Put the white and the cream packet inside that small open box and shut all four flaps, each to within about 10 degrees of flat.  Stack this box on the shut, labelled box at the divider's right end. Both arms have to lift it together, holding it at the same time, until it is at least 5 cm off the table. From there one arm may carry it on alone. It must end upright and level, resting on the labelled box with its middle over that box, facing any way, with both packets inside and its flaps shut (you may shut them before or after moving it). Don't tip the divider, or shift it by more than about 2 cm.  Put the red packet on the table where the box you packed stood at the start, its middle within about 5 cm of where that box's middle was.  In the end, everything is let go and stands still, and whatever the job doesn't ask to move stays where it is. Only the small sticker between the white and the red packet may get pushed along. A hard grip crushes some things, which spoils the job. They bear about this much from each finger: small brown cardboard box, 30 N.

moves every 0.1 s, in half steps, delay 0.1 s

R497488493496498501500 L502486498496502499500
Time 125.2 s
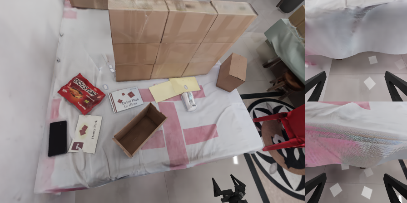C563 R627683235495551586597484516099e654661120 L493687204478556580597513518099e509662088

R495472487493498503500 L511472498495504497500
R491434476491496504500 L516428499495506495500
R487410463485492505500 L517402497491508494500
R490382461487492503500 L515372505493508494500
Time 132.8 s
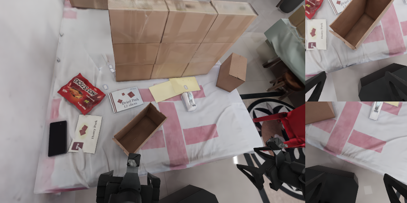C563 R604610255475588539585500553099e687578239 L505610243503589546600500494099e457590164

B519490507
B518490506
B518490507
B518491507
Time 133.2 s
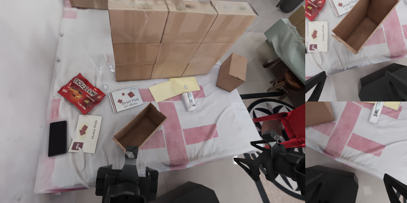C563 R603610260474588539584500555099e686578246 L504610247503589546600500495099e456590167

B518491507
B518491507
B518490507
B518490507
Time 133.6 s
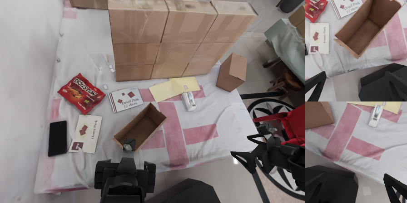C563 R601610265474588538583500556099e685578252 L502610250502589546600500496099e456590170

B518490507
B519490507
B519490507
B519490507
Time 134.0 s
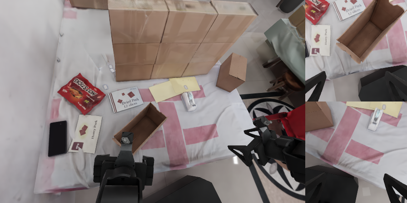C563 R600610271473588538582500557099e683578258 L501610254501589547600500498099e456590173

B518490507
B518491506
B518491507
B518491507
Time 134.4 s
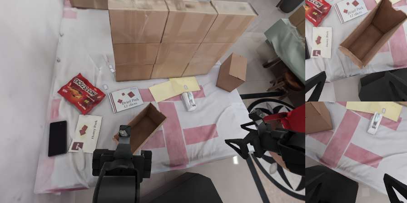C563 R598610276473588538581500558099e681578265 L499610258501589547600500499099e456590177

B518490507
B518490507
B518490507
B518490507
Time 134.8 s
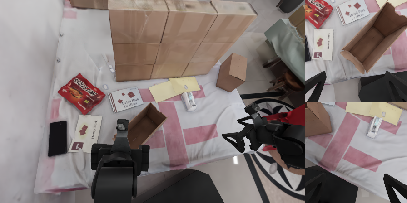C563 R596610281472588537580500559099e680578271 L498610261500589547600500501099e455590179

B518490507
B518490507
B518490507
B518491507
